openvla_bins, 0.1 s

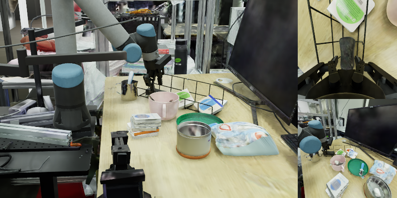R 36 -65 1573, 17 80 57, -57 56 -60, 52. Camera 586, 0 -93 -37

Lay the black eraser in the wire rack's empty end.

125 115 118 128 128 128 166
